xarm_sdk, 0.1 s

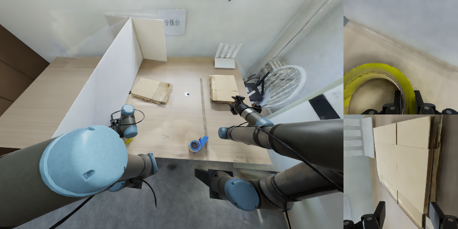R 573 -396 140, 85 13 -51, -51 0 -86, 60. L 277 452 23, -26 46 -85, 87 50 0, 20. Camera 102 10 785, 44 7 -90, 10 -99 -3
right.set_servo_cartesian([572.8, -396.3, 139.7, -120.6, 3.8, -83.9])
right.set_gripper_position(586)
left.set_servo_cartesian([276.6, 452.2, 22.6, 179.9, -31.9, 119.9])
left.set_gripper_position(193)

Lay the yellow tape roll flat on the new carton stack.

right.set_servo_cartesian([572.9, -396.5, 139.6, -120.6, 3.8, -83.9])
right.set_gripper_position(583)
left.set_servo_cartesian([277.5, 451.0, 36.8, 180.0, -31.9, 119.5])
left.set_gripper_position(2)
